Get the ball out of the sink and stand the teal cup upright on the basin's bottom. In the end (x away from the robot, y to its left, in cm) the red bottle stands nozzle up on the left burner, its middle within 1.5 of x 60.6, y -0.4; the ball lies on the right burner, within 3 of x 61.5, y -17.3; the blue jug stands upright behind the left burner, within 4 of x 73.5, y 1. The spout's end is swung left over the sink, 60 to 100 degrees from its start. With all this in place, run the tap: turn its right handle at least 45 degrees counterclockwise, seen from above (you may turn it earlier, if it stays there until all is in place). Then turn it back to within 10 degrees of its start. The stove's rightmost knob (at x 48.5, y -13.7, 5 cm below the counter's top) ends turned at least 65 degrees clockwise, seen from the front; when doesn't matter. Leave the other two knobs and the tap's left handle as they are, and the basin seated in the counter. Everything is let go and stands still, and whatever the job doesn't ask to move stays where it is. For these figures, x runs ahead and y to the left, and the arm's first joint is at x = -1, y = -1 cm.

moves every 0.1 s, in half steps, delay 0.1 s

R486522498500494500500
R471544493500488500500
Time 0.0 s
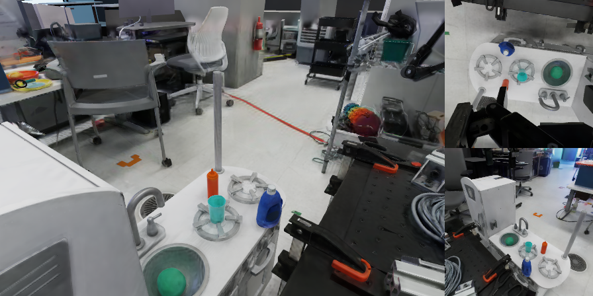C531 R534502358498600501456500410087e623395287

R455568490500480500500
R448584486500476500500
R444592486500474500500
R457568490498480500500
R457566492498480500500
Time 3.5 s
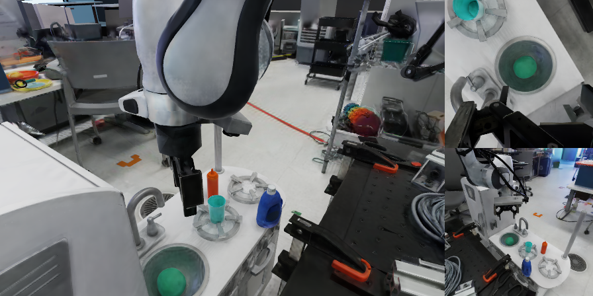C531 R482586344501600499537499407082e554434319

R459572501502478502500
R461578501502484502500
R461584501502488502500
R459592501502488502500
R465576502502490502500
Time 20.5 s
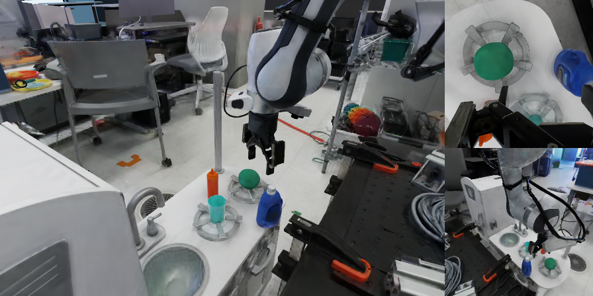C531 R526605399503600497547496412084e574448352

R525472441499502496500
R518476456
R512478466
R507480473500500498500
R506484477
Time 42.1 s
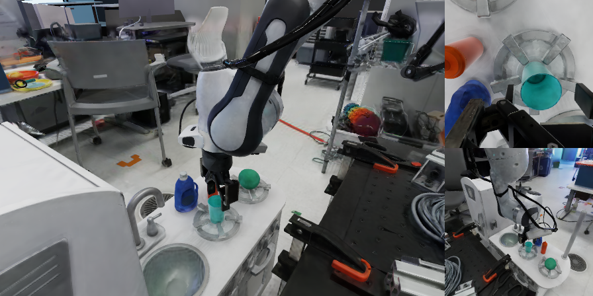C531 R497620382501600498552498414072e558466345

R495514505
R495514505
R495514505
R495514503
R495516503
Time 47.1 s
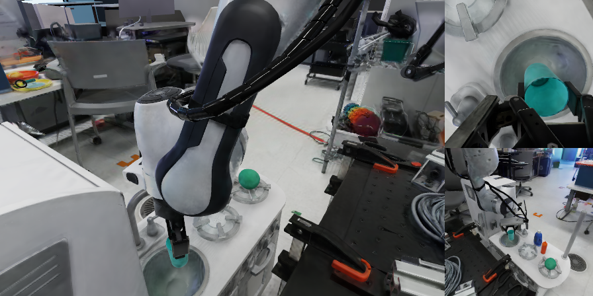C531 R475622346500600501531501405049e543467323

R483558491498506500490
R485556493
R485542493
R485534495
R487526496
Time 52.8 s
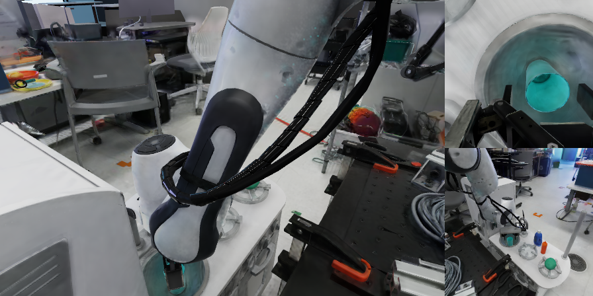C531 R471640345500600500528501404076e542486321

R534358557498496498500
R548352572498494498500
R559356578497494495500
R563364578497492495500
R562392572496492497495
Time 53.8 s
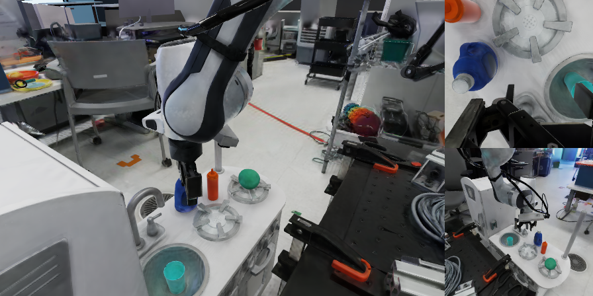C531 R480607375500600500533500406071e552459335

R539472578500494500500
R533474585500494500500
R531476587500494500500
R528484584500494500500
R523492577500494500500
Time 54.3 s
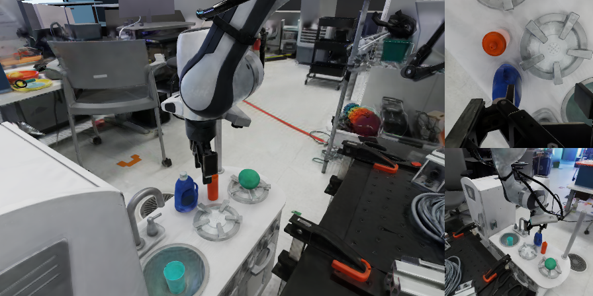C531 R488603391500600500536500407071e557459341

R517500566500494500500
R510508555
R505510541
R502510535502496500495
R501510529502496500495
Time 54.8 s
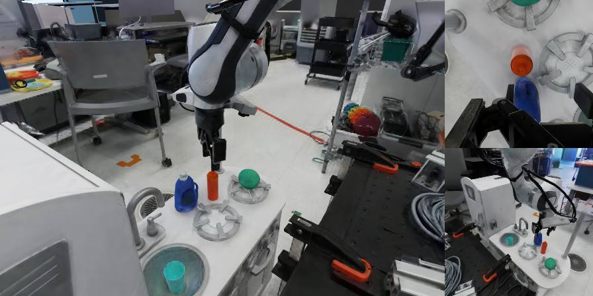C531 R491603402501600499538499407070e561461346

R501508527
R503508527
R503506527
R506506525
R504506523
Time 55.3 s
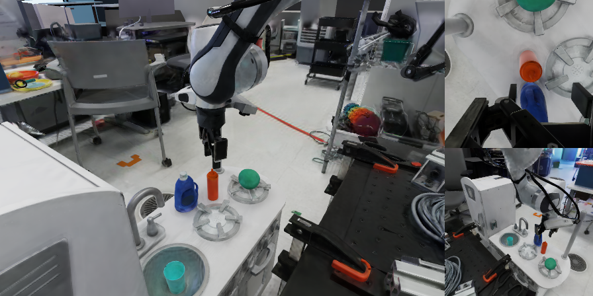C531 R492604406501600499538499408066e561464347

R503504517
R500504512
R499502508
R499502506
R499500506
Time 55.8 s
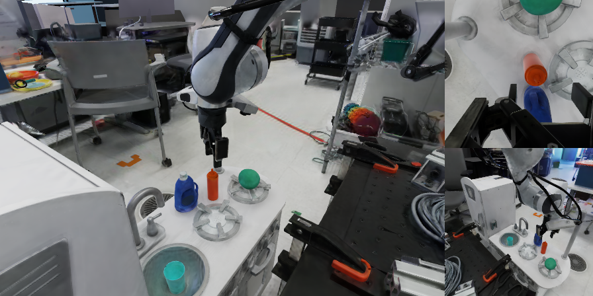C531 R493605408500600499538499408066e562465348

R501500506
R501500506
R501500504
hold
hold
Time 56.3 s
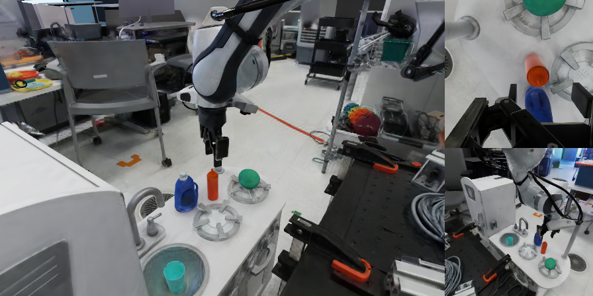C531 R493605408500600500540500408066e562465349

hold
hold
hold
R498522500
R496544499
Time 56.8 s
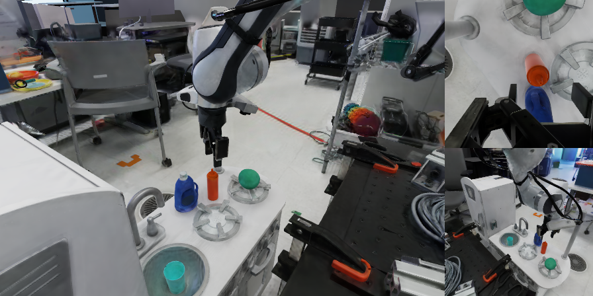C531 R493605408500600500540500408066e562466349

R496564501
R494572501
R493562503
R491552506
R488540508
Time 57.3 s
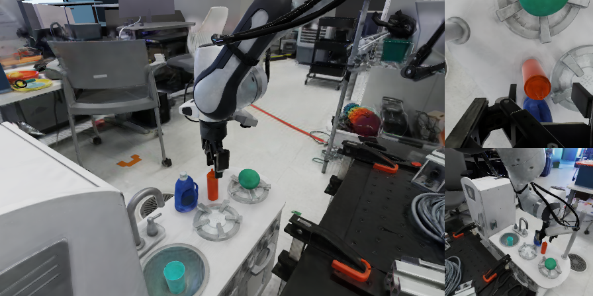C531 R494615407501600498539498408066e562474349

R488528508
R489524506
R491522504
R491518504
R493516503
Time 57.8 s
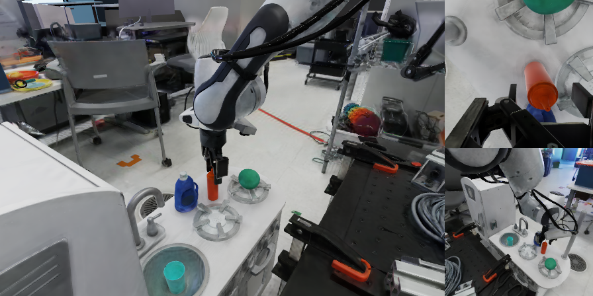C531 R493620408500600499538499408066e562480349

R493514503
R493514503
R493514503
R494512501
R496512501
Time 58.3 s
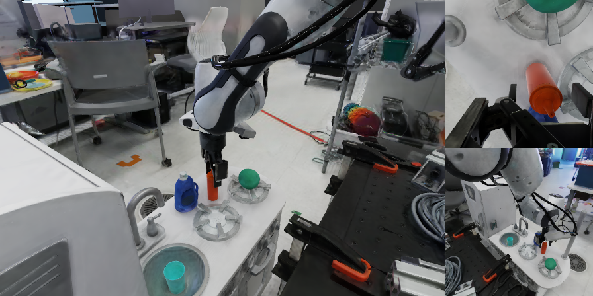C531 R493623408500600499538499408066e562483349

R496508501
R496506501
R496502501
R496502499
R496500499502496500460
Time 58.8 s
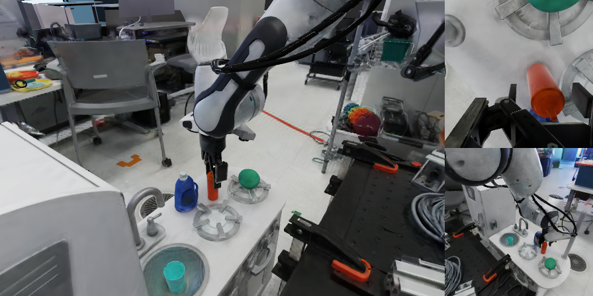C531 R492624408500600499538499407066e562485349

R496500499502496500460
R498500500502496500460
R500500502502496500460
R502500502502496500460
R503500505502496500464
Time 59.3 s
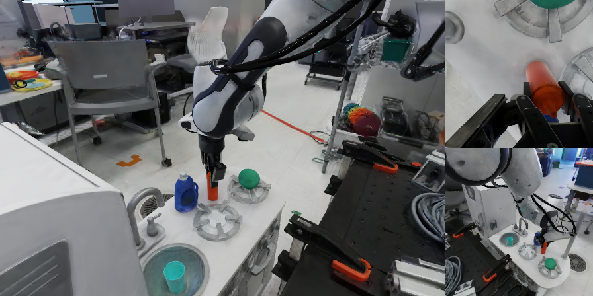C531 R492624408500600499539499408035e561485348

R503502505500498500466
R504502503500498500466
R502502502500500500466
hold
hold
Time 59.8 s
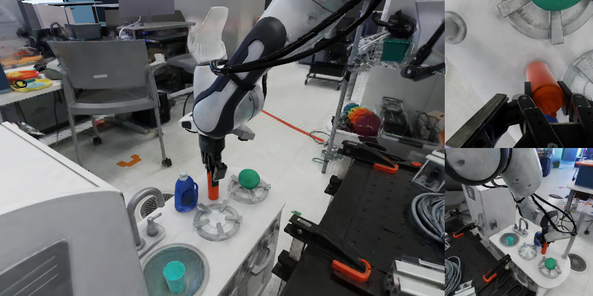C531 R492624409500600500540500408034e561484348

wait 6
R501492496
R503484494
R503470494
R503456494
R505432483
R510412469498498500490
R518418436
R525430409498496498490
R529448394
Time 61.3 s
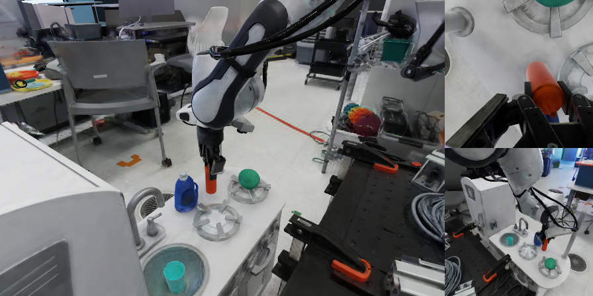C531 R490617407499600501542501409034e561477348

R534462390497498495490
R536470401499498496490
R535474417
R535474431
R531472443501500496490
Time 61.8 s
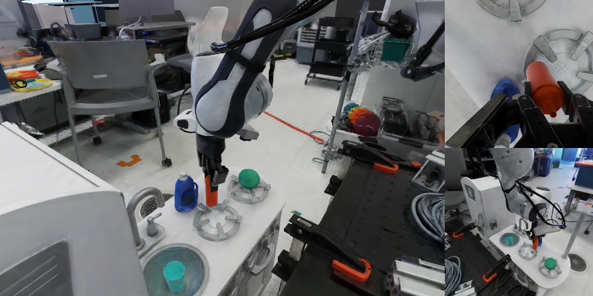C531 R492615391499600499544500410034e558467345

R526470460
R520476469
R517480475
R517486475
R515490474
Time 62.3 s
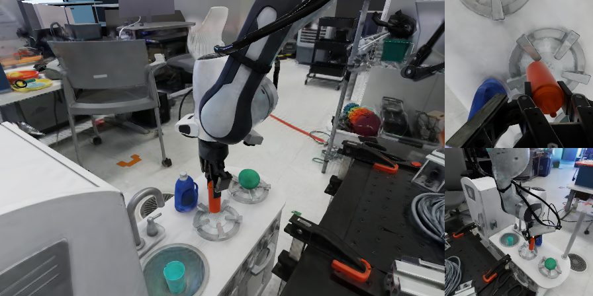C531 R494616386500600499545499411034e558464344

R513492474
R511494475
R510490479
R509488485
R506486487
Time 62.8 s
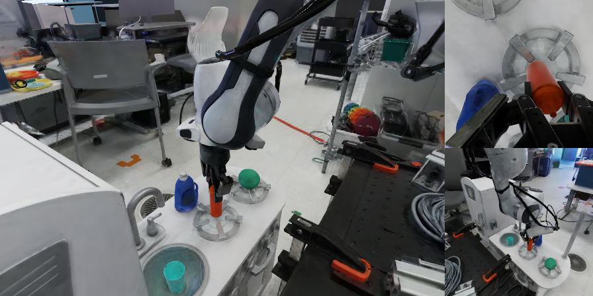C531 R495617384500600499545499411034e557464343

R506486489
R506486489
R506486489
R506486489
R506484491
R505486495
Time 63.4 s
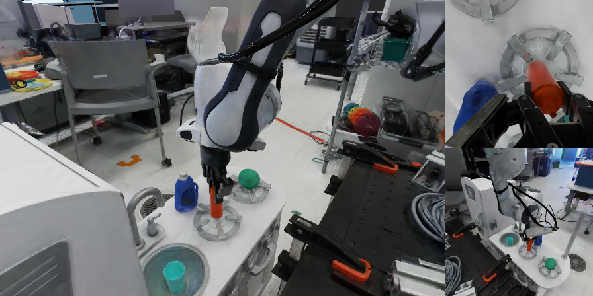C531 R496617383500600500545500410034e557463343

R503488496
R502494498
hold
hold
R498504502
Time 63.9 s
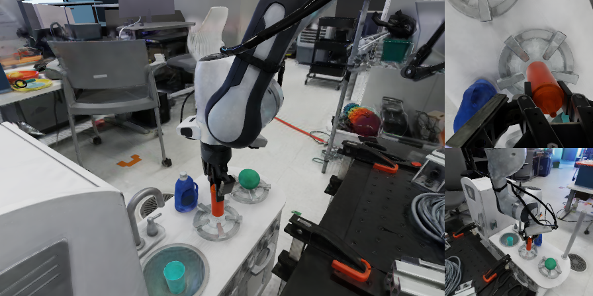C531 R496615382501600500544500410034e557461343

R498504502
R498504502
R498504502
R498504502
R498504502
R498504502
R498504502
R498504502
R498504502
R498504502
R498504502
R496510501
R492516501
R492520501
R494522501
R494518499
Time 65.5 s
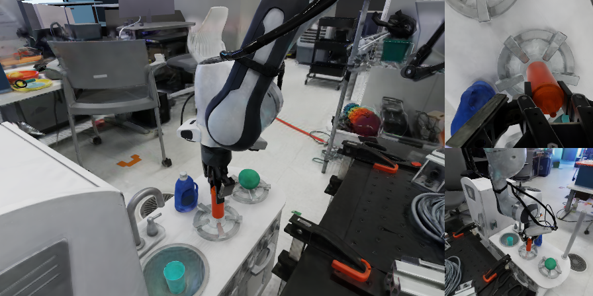C531 R496617382501600500544499410034e557462343

R494516501
R492512501
R492512501
R494510501
R494512501
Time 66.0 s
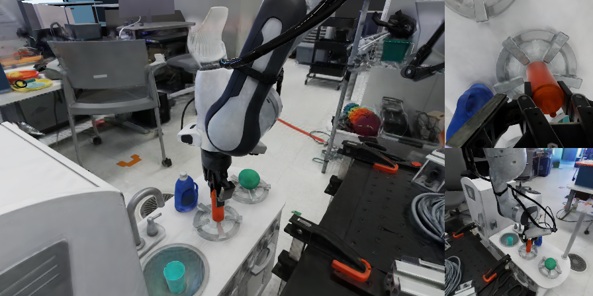C531 R496619382501600500544499410034e557465343

R494508501
R494506501
R494502501
R494502501
R494500499
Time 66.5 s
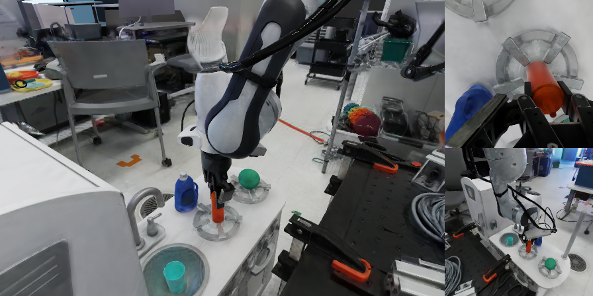C531 R496621382501600499544499410034e557466343

R494500499
R496500497
hold
R498500498500500500538
R500500500500500500538
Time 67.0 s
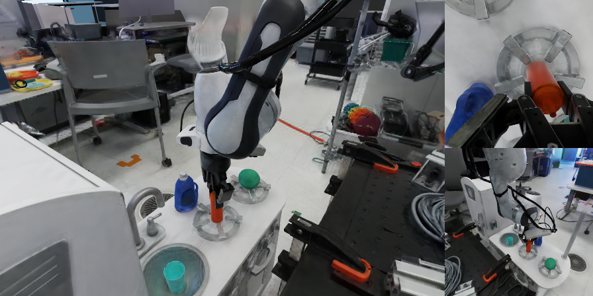C531 R496621382501600500544500410034e557466343

R500500500500500500538
R500500502500500500531
R500500500500500500522
R500500500500500500514
R502500500500500500506
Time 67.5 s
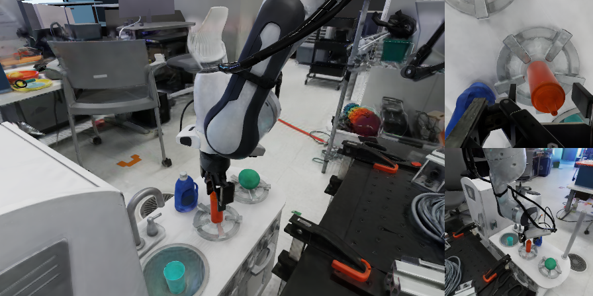C531 R495620382501600500544500410069e556466343

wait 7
R502476500
R502452500
R496418497
R493386493
R468374476498490498500
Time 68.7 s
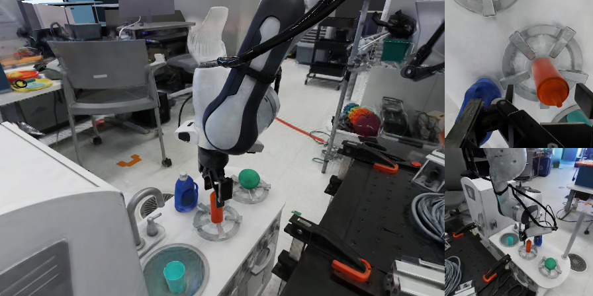C531 R493617384499600501545502410072e557464342

R445372458497480495500
R432394447495472493500
R428420446495470493500
R429442453497470493500
R452464471499476494500
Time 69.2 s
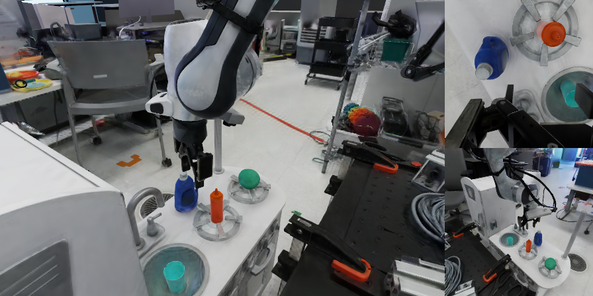C531 R480598378498600501554502416072e556453338

R453474477499478494500
R453478481499478496500
R448482483497478495500
R448486485497480495500
R457492488499484496500
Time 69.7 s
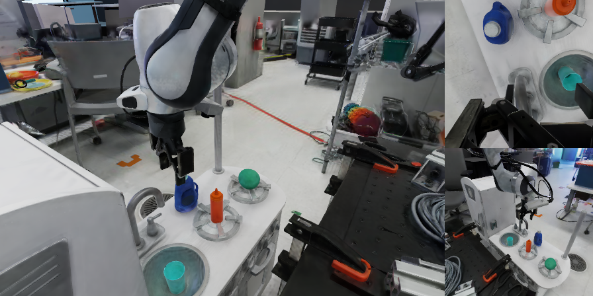C531 R470593373498600501564501423072e554453335

R463498489499486496500
R471500491499486496500
R475502491499488496500
R479500492499488496500
R479500492499490496500
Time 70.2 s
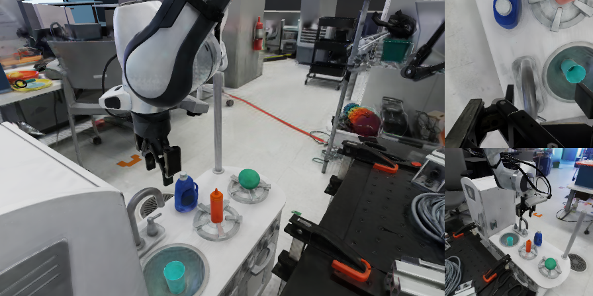C531 R463592372499600501569502427072e552457334

R481500493497490495500
R481500493497490495500
R485500493497492495500
R491500496498494498500
R494498497498494498500
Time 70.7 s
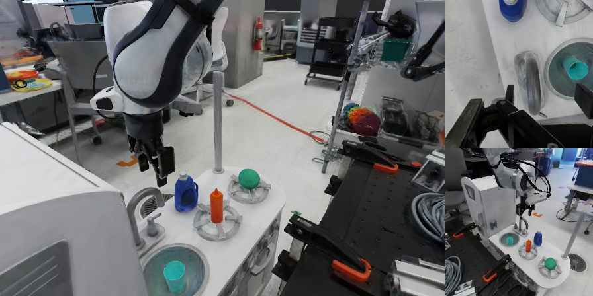C531 R460592371499600501571501429072e551459333

R498498498499494496500
R498498498499494496500
R501498496499496496500
R499498496
hold
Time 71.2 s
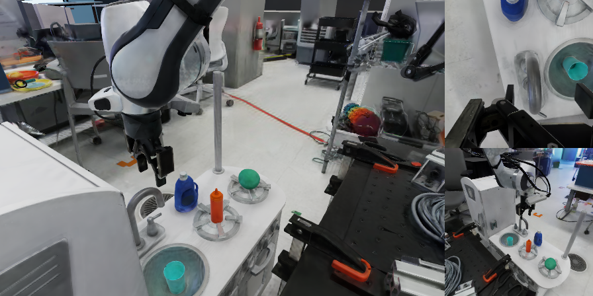C531 R459592371500600501572501430072e550460333

hold
hold
hold
hold
hold
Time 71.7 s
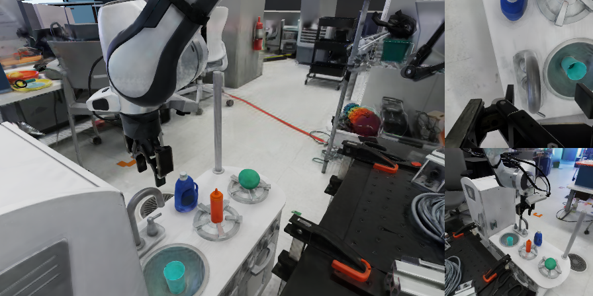C531 R459592370501600500572500431072e550461333

R502520500
R502540500
R502558500
R500570502
R499572504
R501572504501498504500
R514550499503494505500
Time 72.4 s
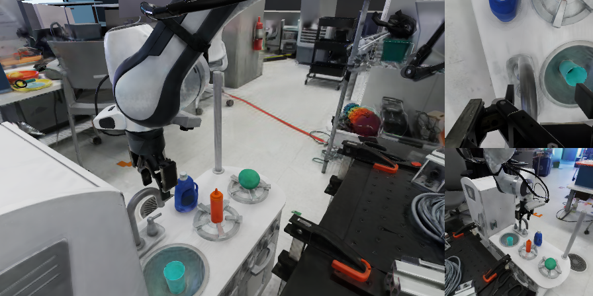C531 R462602369503600498572497431072e549467333

R528530493503492505500
R537512486503490505500
R545498478503490505500
R551490466502490502500
R556482459502488502500
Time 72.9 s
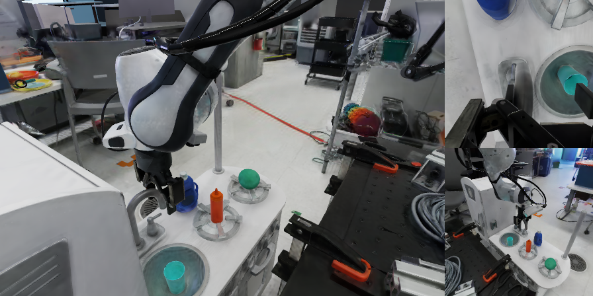C531 R465610366501600499576499435072e549470334

R553478453502488502500
R552476450502488502500
R541476463502492500500
R535476462502494500500
R527476464502494500500
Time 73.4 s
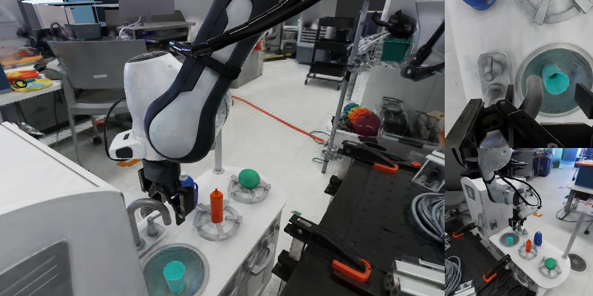C531 R470610359501600499580499440072e549464333

R524478466502494502500
R521480473
R518482477
R518482481504498503500
R514482480
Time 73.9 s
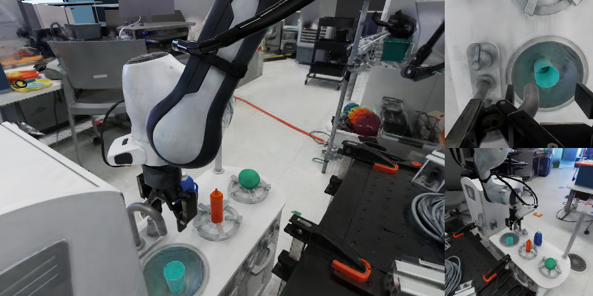C531 R471610353501600499582498443072e549461332

R514482478504498503500
R514482478504498501500
R513482484
R514480490
R515480497
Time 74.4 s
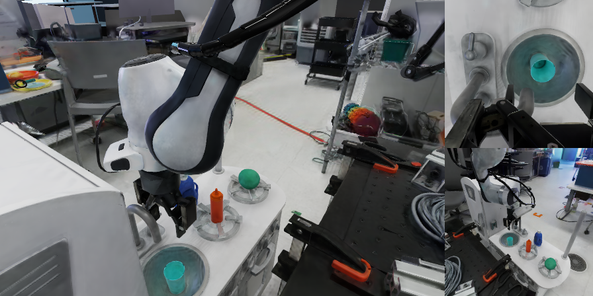C531 R471610350501600499584498446072e548461331

R516482501
R516482503
R516482501
R516484499
R515490495
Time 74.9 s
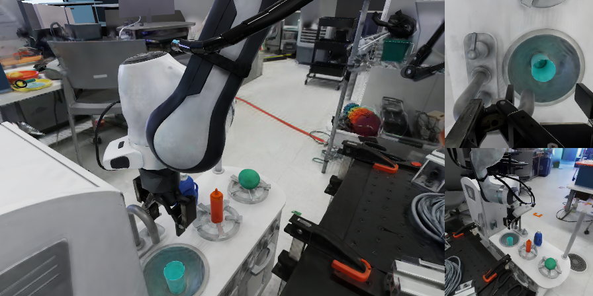C531 R471608350500600500584500445072e548459330

R513496494
R507502495
R502504498
R498506500
R496504501
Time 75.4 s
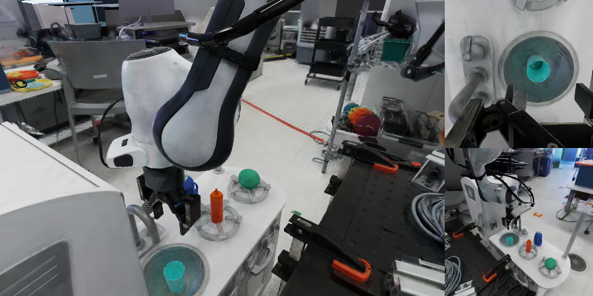C531 R473607349501600500583500444072e549456329

R496504501
R496504501
R496504501
R496504501
R496504501
R496504501
R496504501
R496504501
R496504501
R496504501
R496504501
R498504500
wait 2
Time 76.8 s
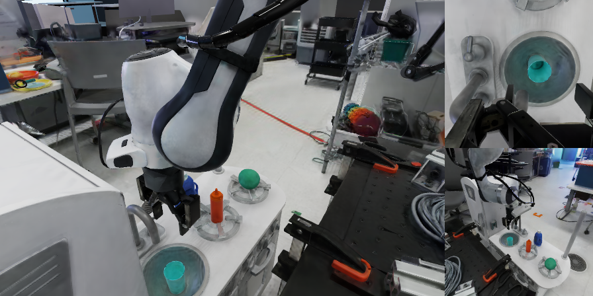C531 R473607350501600500583500444072e549457329

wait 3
R500498522502504502500
R502500547505510507500
R487506571508518510488
R475512585510522510488
R474514564509518508490
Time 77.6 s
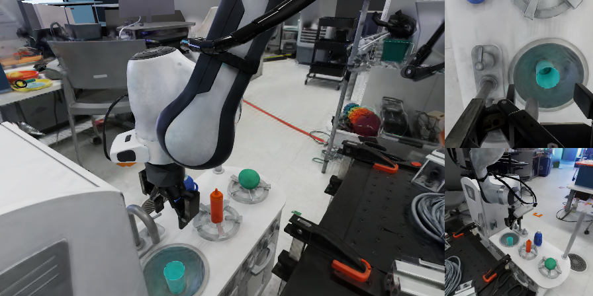C531 R472607356498600503581504441065e549458330

R461520560508520510486
R451524560508522510486
R456520551509518508489
R452532554509518508486
R450538552509520508488
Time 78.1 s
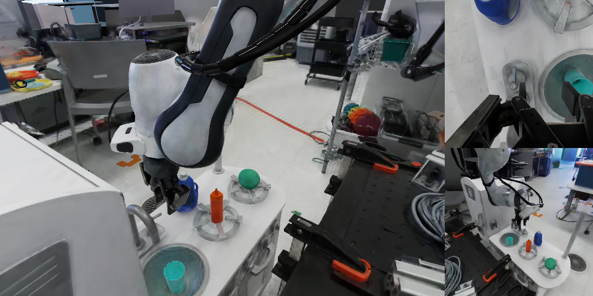C531 R465609367493599510573512433046e548465331

R457538545507518507488
R468548533505514505500
R478550522502508502500
R483550515500506500500
R488538512
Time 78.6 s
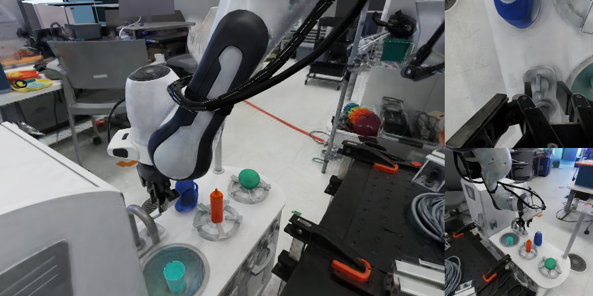C531 R460616373490598514568517429034e546476330

R492534509
R497528506
R499524504
R500518502
R502516500
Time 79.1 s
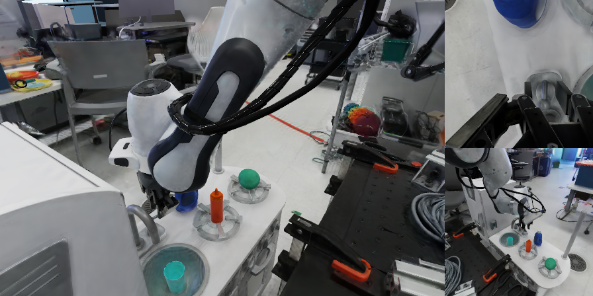C531 R458622374489598515568518429034e547483330

R502518500
R502520500
R502520500
R504516501
R504510499
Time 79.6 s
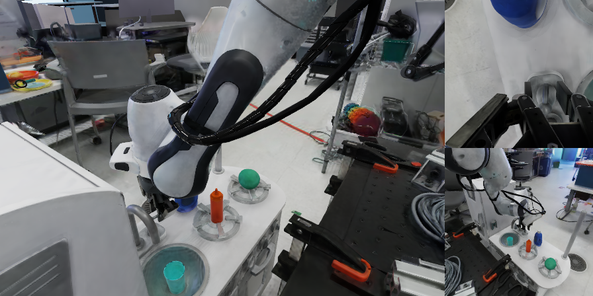C531 R458625375489598515568518429034e547487329

R504504499
hold
R504500499498502498466
R504502499498502498466
R506502501498502498469
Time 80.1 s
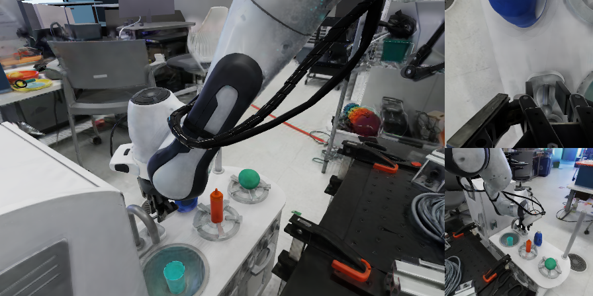C531 R458625374489598515567518428026e547488329

R504502501498500498478
R504500503500498498487
R502500502500498498492
R502500502500498500492
R502500502500500500492
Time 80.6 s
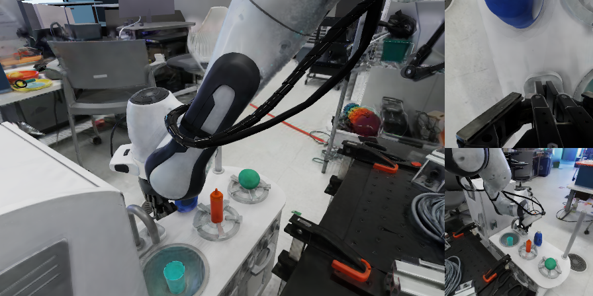C531 R458625374490599514567517428009e546488329

hold
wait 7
R499500504500492500492
R497500506500482500492
R495500507500468500492
R493500507500460500492
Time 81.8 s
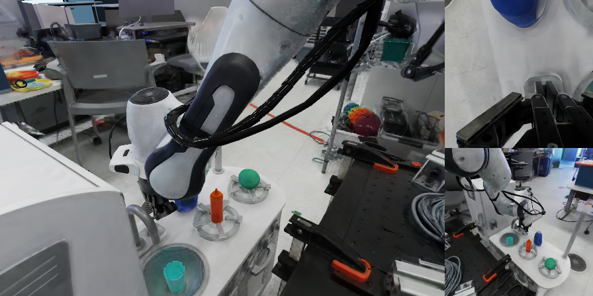C531 R458625374490599514571517431008e547488329

R490500508498454502492
R490500508498450502492
R489500506498448502492
R489500506498448502492
R489500504500448502492
